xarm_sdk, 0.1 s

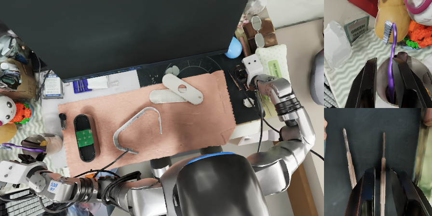R 273 -288 10, 41 0 -91, 15 -99 6, 15. L 153 515 167, 49 75 -45, 80 -59 -10, 17. Camera 162 64 743, 8 -2 -100, -22 -98 0
right.set_servo_cartesian([272.6, -287.9, 10.4, 176.1, -23.7, 10.4])
right.set_gripper_position(160)
left.set_servo_cartesian([153.5, 514.6, 167.2, -167.0, -62.4, 42.0])
left.set_gripper_position(172)

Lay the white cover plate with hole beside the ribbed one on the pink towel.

right.set_servo_cartesian([273.2, -288.8, 20.9, 176.6, -23.8, 10.0])
right.set_gripper_position(157)
left.set_servo_cartesian([153.4, 514.8, 167.2, -167.0, -62.4, 42.1])
left.set_gripper_position(179)
